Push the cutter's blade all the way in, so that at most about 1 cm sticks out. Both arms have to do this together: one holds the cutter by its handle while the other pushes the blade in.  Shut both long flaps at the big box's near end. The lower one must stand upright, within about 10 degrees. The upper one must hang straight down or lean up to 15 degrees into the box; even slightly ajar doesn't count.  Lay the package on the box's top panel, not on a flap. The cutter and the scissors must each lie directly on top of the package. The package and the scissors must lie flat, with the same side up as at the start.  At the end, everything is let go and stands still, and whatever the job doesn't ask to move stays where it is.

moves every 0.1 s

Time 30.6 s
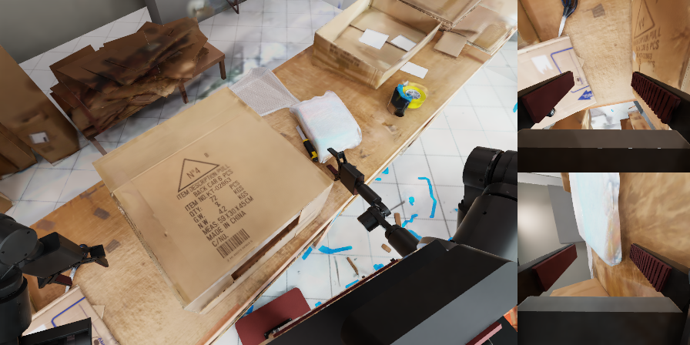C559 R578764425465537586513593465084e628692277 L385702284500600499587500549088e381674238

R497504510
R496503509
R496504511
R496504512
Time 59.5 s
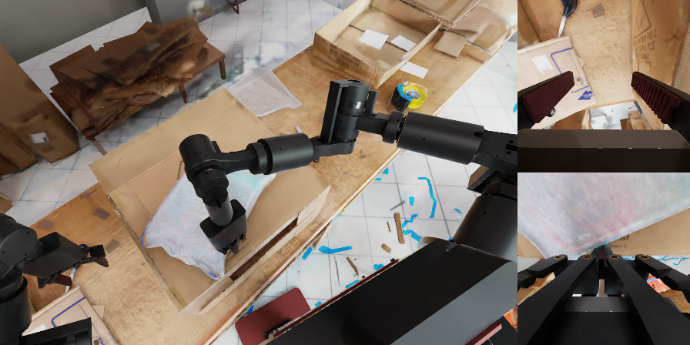C559 R483697299504600497577499563000e545622343 L385702284500600499587500549088e381674238

R491499504
R491500502501501501500
R492500502
R493500502501501501500
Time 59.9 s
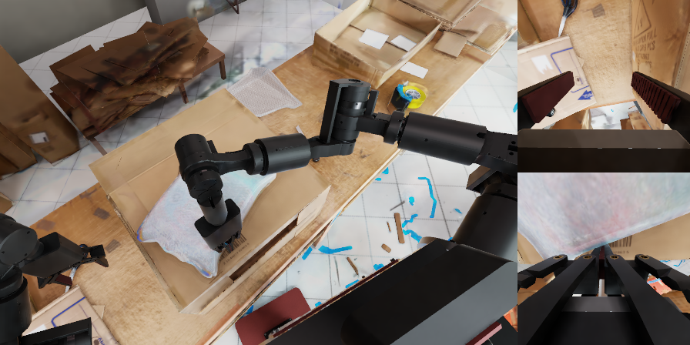C559 R479697300502600499578499562000e544620341 L385702284500600499587500549088e381674238

R493500502
R495500502501500501500
R496500502
R496499501501500501500e499492499
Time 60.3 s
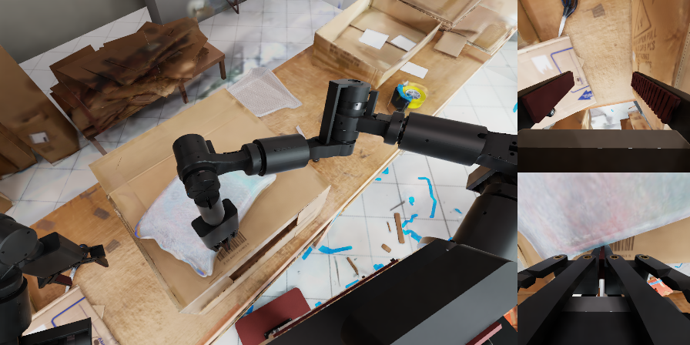C559 R477697301501600500578499562000e544619340 L385702284500600499587500549088e381674238

R496500501e499491499
R496500502
R496500501501501500500
R497500501
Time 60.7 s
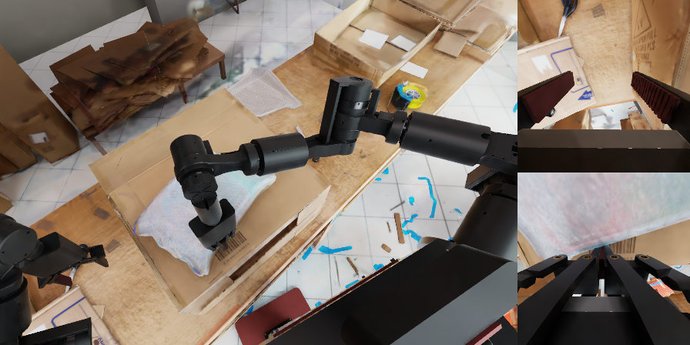C559 R475697301501600501579499562000e544617339 L385702284500600499587500549088e381674238

R497500500
R497500501
R497500501
R498500501500501501500
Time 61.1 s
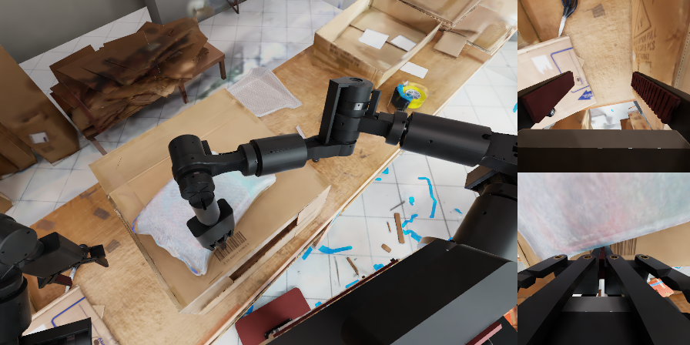C559 R474697302500600502579499561000e543617338 L385702284500600499587500549088e381674238

R498500500
R498500501
R498500500e499493499
R497499500501500501500e499492499
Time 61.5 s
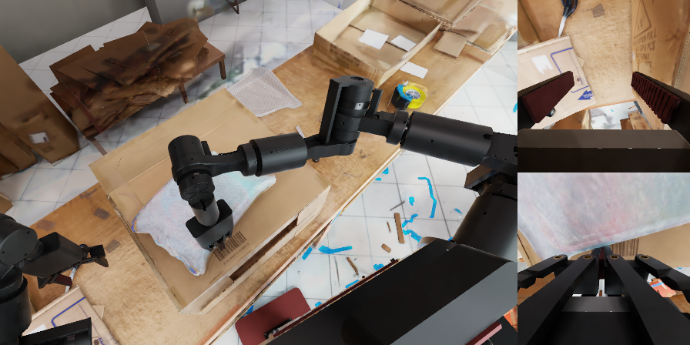C559 R473697302499600502579499561000e543616338 L385702284500600499587500549088e381674238

R497499502
R498500501
R498500500
hold
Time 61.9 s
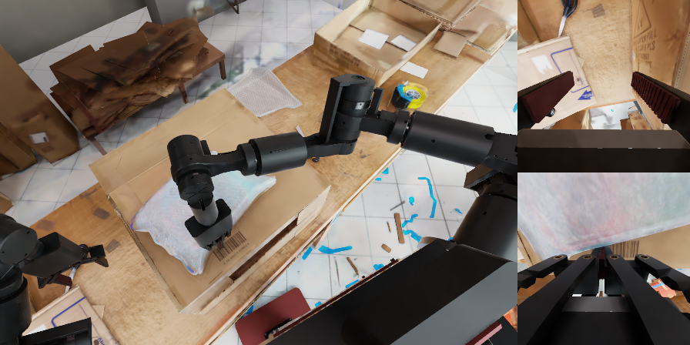C559 R472697302499600502579499561000e543615338 L385702284500600499587500549088e381674238

hold
hold
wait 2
R504495500
R507491500
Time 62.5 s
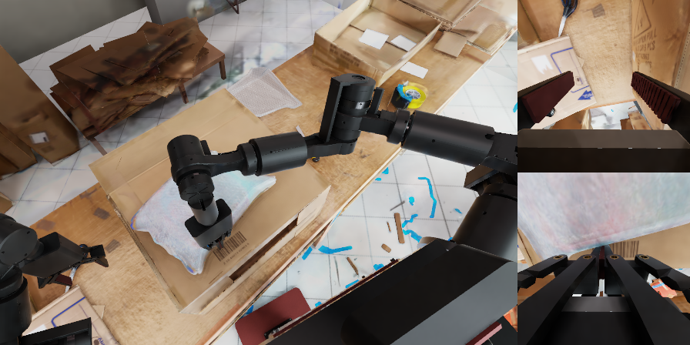C559 R473696302499600503579500561000e543614339 L385702284500600499587500549088e381674238

R509489499
R509489499
R509489499
R509489500
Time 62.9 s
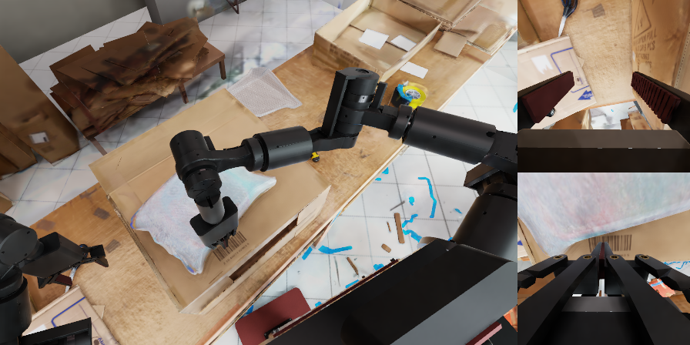C559 R477691302499600503579500561000e544613341 L385702284500600499587500549088e381674238

R509489500
R507492499
R507492501
R509490503
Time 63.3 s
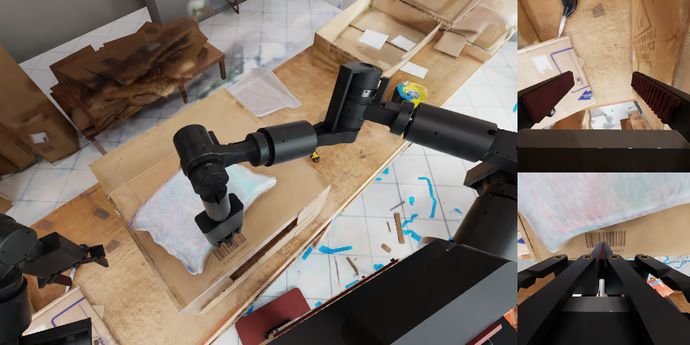C559 R480688302499600503579500561000e545612344 L385702284500600499587500549088e381674238

R509489504e504490509
R509489504e504490508
R509489505
R509490504
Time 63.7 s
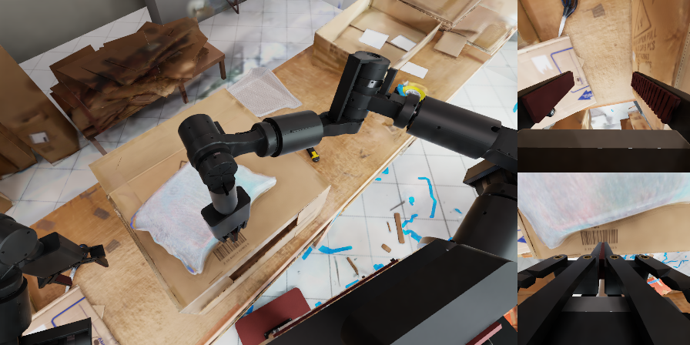C559 R483683304499600503579500561000e547609348 L385702284500600499587500549088e381674238

R509490504
R507492503
R507491503500500500540
R509490503500500500540
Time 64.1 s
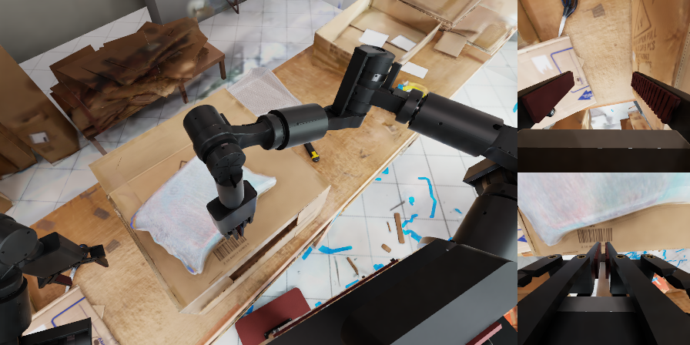C559 R487679305498600503579500561017e549607351 L385702284500600499587500549088e381674238

R509490504500500500540
R509490504500500500535
R509489504500500500521
R509489504500500500511
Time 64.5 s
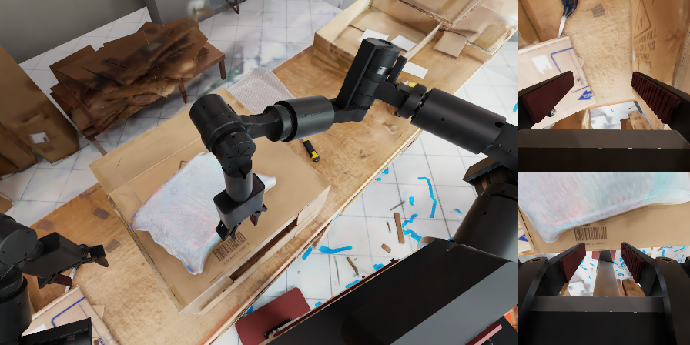C559 R490675307498600503580500561060e550606353 L385702284500600499587500549088e381674238

R509489504
R507492503
R503496502
hold
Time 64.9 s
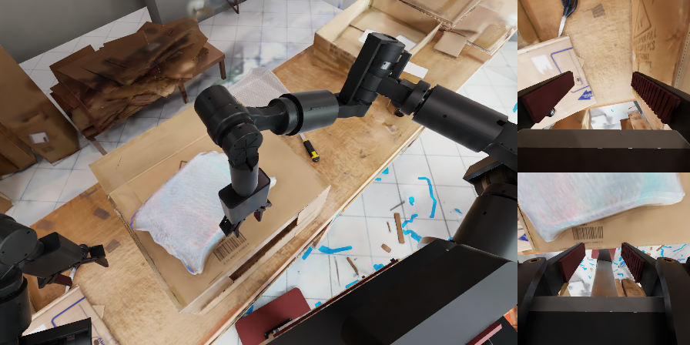C559 R492672308498600503580500561060e551604355 L385702284500600499587500549088e381674238

hold
hold
Re500502500
R500499502498498500500e501506504
R499499505496497501500e504513509
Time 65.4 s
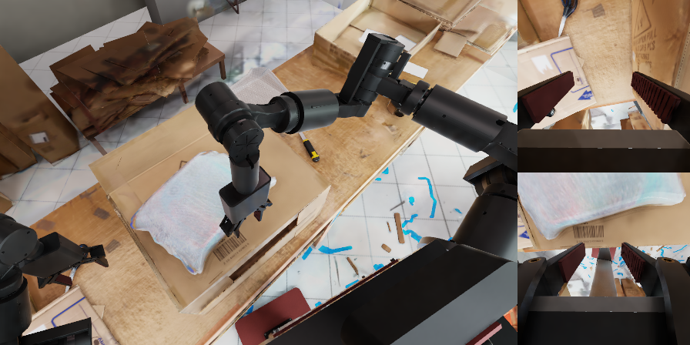C559 R492671308498600501578501563060e552606356 L385702284500600499587500549088e381674238

R499499510494497502500e507521513
R499498516493496503500e510528517
R498499523492496504500e513532519
R499500531492497505500e517537521
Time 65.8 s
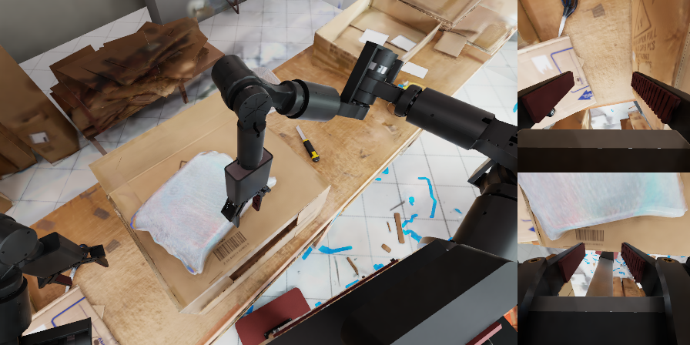C559 R492670315493599490573512568060e557618363 L385702284500600499587500549088e381674238

R502502542493498505500e521540521
R505505552494500506500e526543521
R511509562495503507500e531545521
R519514572497505506500e536545520
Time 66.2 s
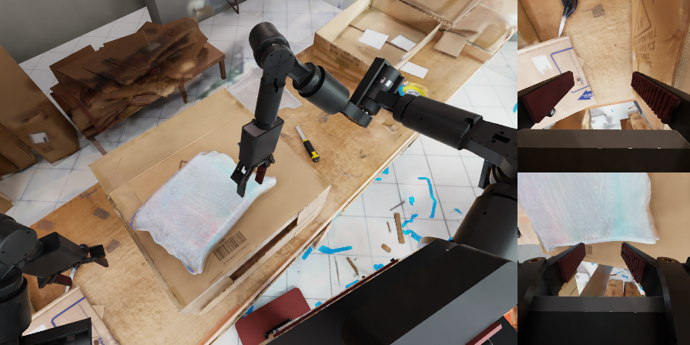C559 R495672338484597482570524568060e568635372 L385702284500600499587500549088e381674238

R528519579499506505500e540543518
R538523583501508503500e543541515
R550526585503510501500e546539512
R560527583505510500500e548535510
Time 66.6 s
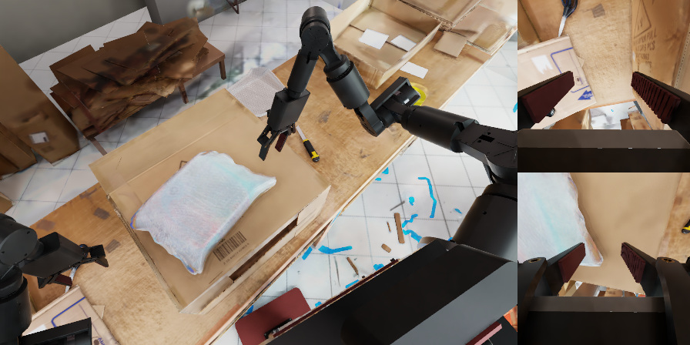C559 R512681373478597487574525562060e585651378 L385702284500600499587500549088e381674238

R569527578507511498500e550531508
R576525571508511496500e549526505
R579522561507510494500e546522503
R578518552507510493500e543517501
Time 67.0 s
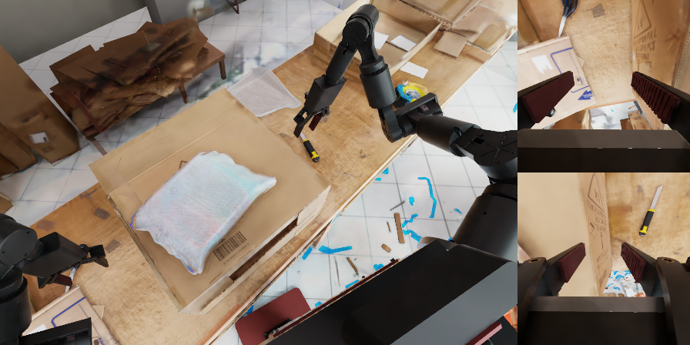C559 R542691401482598501583514554060e604661380 L385702284500600499587500549088e381674238

R574513542507509493500e539513500
R566509532506507493500e534510500
R554506524505506494500e527507499
R540503516503505496500e520504499
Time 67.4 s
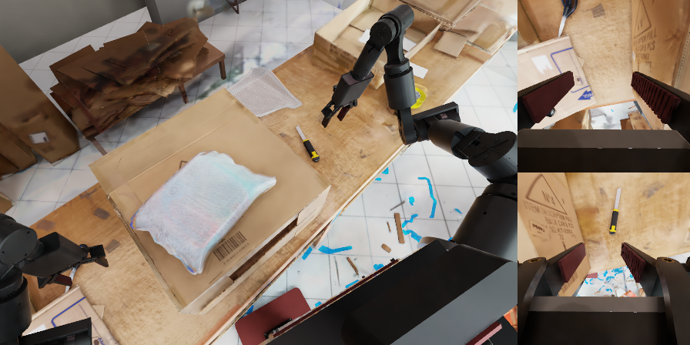C559 R567694414491599510588503548060e617665380 L385702284500600499587500549088e381674238

R524502509502503497500e512502499
R510501504e504501500
R503500501
R501500500
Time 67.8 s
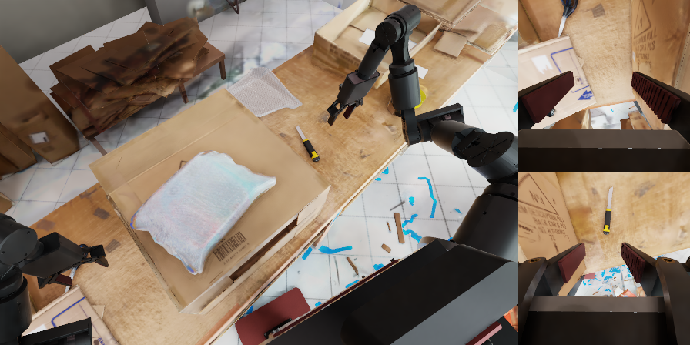C559 R571694415494599511589500546060e620666380 L385702284500600499587500549088e381673237

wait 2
L496504502500501500460
L491507503501503500460
L489509503501503500468e483490479
Re510495504 L489509503500503500487e481487478
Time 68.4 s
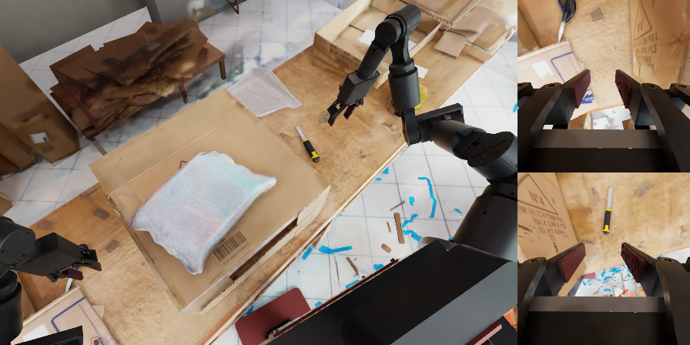C559 R571694415494599511589500545060e620665380 L382704286500600501589499546042e377672232

Re512494505 L488509502500503501500
L488509503501503501500
L489509503501503500500
L491507502
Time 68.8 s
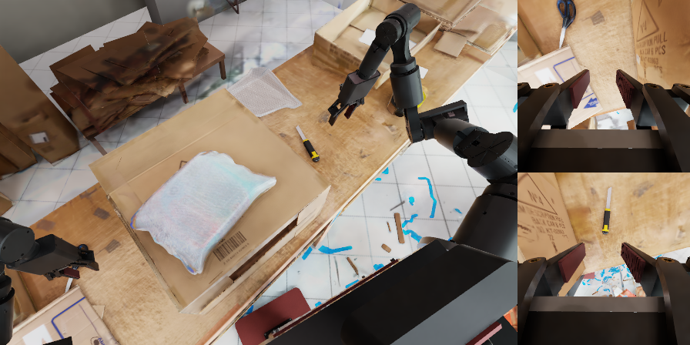C559 R572694415494599512589500546060e622664381 L378708287500600502591499541044e374670227

Re512493505 L491507503500502500500
Re514492505 L490508504500503500500e494495491
L489509504501503500500e495495491
L489509503501503501500
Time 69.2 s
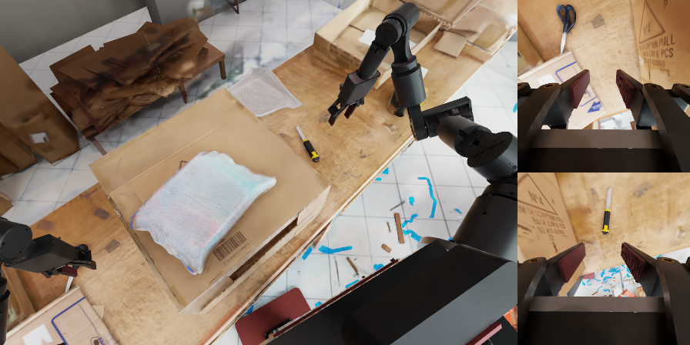C559 R572694415494599512589500546060e625662382 L374711289500600503593499536044e373669224

L490509503500502500500
Re512492504 L489508503500503500500
Re513492505 L489508504501503500500
L491508503
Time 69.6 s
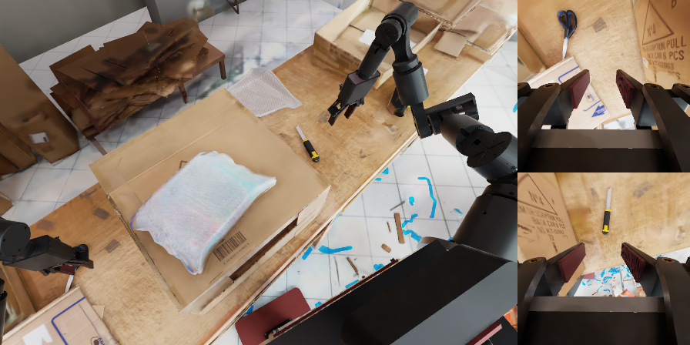C559 R572694415494599512589500546060e627661383 L370715291500600504595499532044e372668222

R499506502 L491508502500502500500
R498511505501501501500 L491508503500503501500
R498513506e514500498 L490508504501503501500
R498513505e514499499 L490508504501503500500
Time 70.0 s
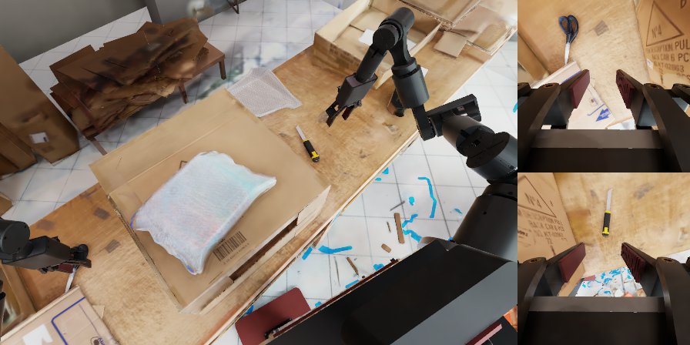C559 R571698417493599513589500545060e630662382 L366718292500600505596499528044e371668220

R499513505501500501500 L490508503501502500500
R498513505 L490508503501503500500
R498513505501501501500 L490508503500503500500
R498513506 L489508504500502500500
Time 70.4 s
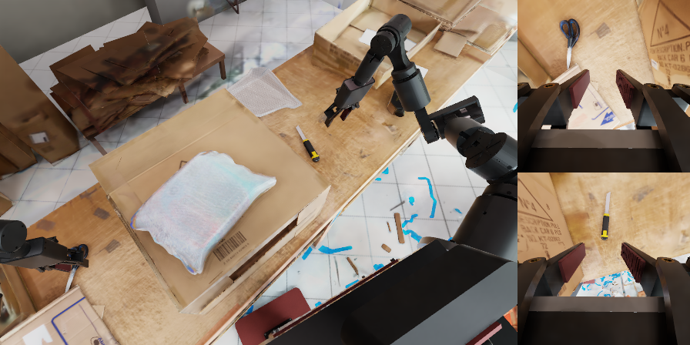C559 R571703421493598516589500545060e632664380 L362722294500600506597499523044e371667219

R499508503 L494505502
R498508502501501500500 L494505502501502500500
R497511504 L491507504501503500500
R497513505501501501500 L490508503500502500500
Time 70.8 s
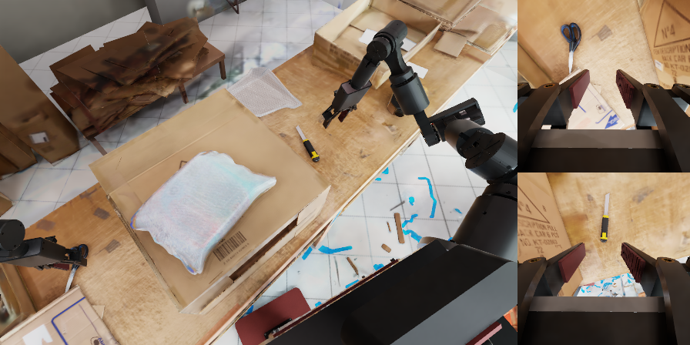C559 R570707423493598517590499544060e633665379 L359724295500600507598498520044e371667218

R498513505 L490508503500503500500
R498514505501501501500 L490508504501503500500
R497513505 L490508504501502500500
R497513504 L490508503501503500500
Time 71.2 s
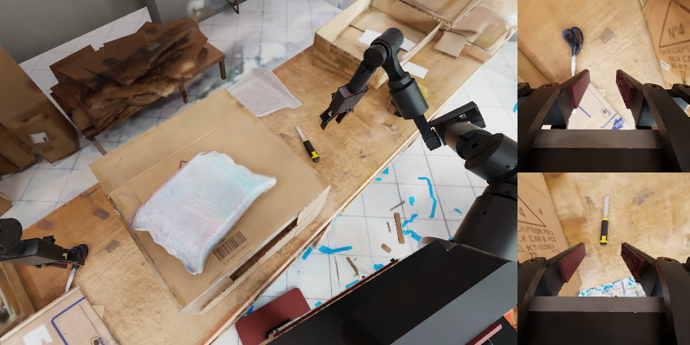C559 R569712425492598519590499544060e634668377 L355728297501600508599498515044e370666218

R498513505501501501500 L490508503501503500500
R498514505 L490509504500502500500
R497514505501501501500 L490509504500503501500
R497513505 L490508504501503501500
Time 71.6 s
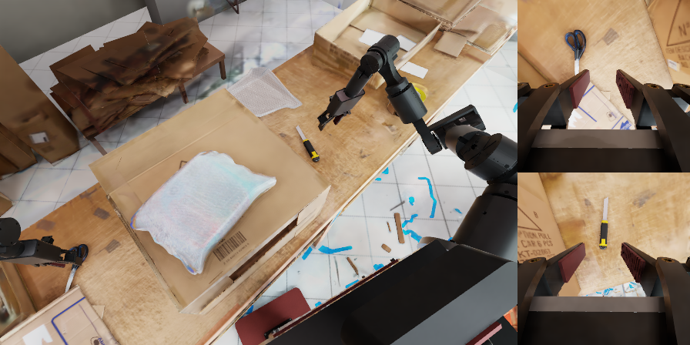C559 R568717428491597521590499543060e636670375 L350732299500600509599499510044e370666218

R497513505501501501500e509499499 L490508503501503500500
R497513505e509499498 L490508503501503500500
R498514504501500501500 L490508504501502500500
R497513504 L490508504500502500500
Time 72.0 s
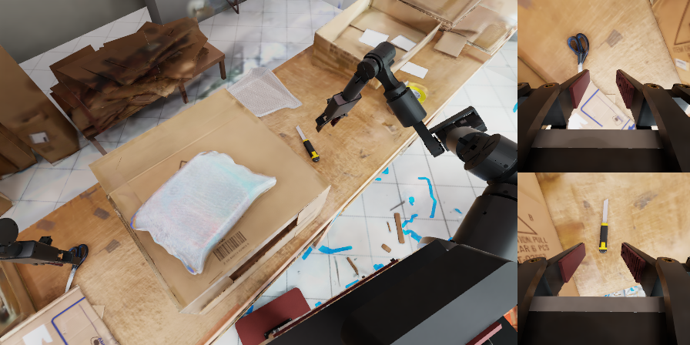C559 R567723431490597523591499542060e637671374 L346735300501600510600499506044e369666218

R498513505501501501500 L490508503500503500500
R498508503 L494504503
R498509502 L494505502501501500500
R497512504500501501500 L491507504501503500500
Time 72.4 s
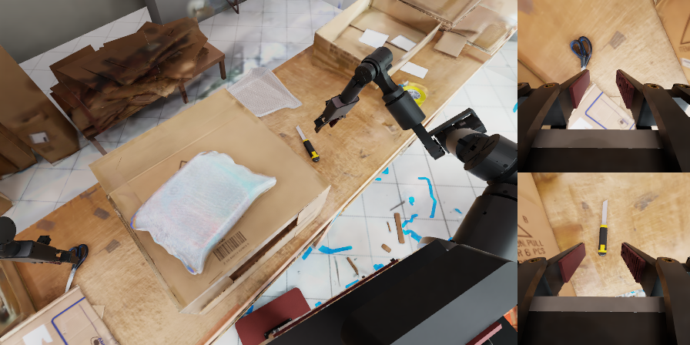C559 R567727433490596525591499542060e637672372 L343738301501599511600499502044e369665219

R497513504 L490508504
R497513504501501502500 L490508504501502500500
R497513505 L490508504501504500500
R497514505 L490508503500503500500
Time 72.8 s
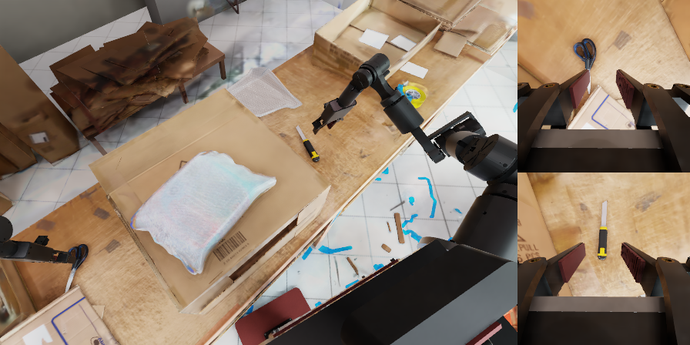C559 R566732435489596526591499541060e638674370 L338741303501599511600499497044e369665220

R496513505501501501500 L490508504500502500500
R497512504 L491508504501503500500
R498508502 L495505503
R498507502500501501500 L495504502
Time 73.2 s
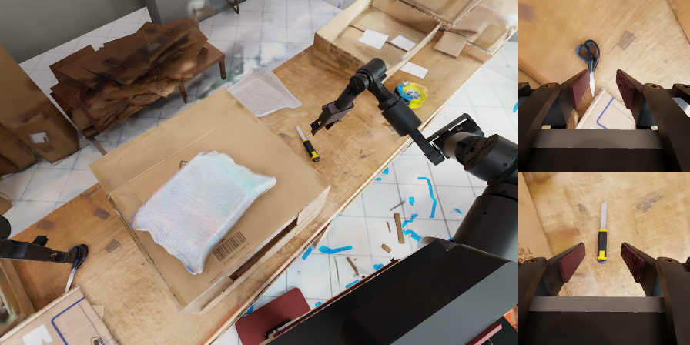C559 R565736437489595528591499540060e637675369 L335744304501599512600499494044e369664222

R497509503501501502500 L493505502500502500500
R497510503 L493505503501503500500
R498509502 L494505503
R498507502500501501500 L494505502500501500500
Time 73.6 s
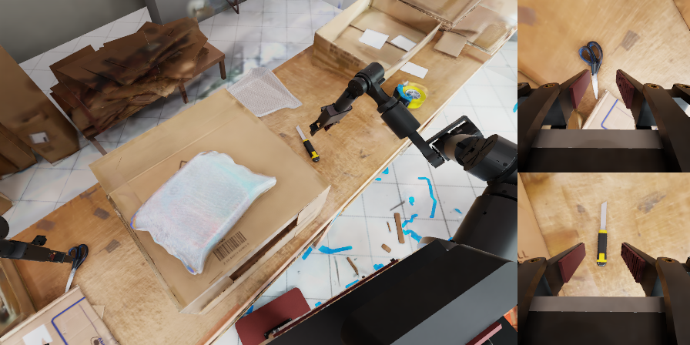C559 R565740439489595529592499540060e637676368 L332746305502599513600499490044e369664223

R498507502 L495504502
R498507502 L496503502500501500500
R498506502500501501500 L496503502501502500500
R498505502 L496503502
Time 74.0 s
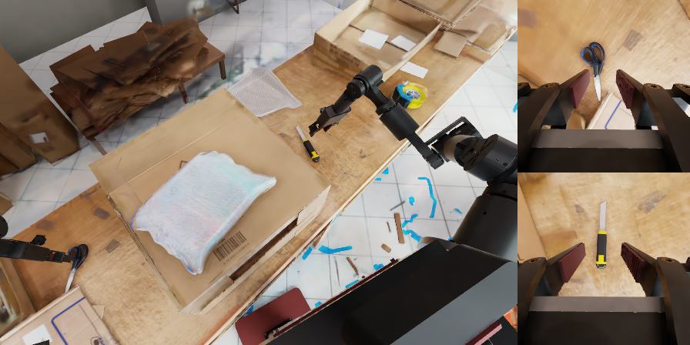C559 R565742440489595530592499540060e637677367 L331748306502599513599500488044e369663225

R498504501 L496503501
R498504501500501502500 L497502501500501500500
R498504501 L497502501
R498503500 L497502502
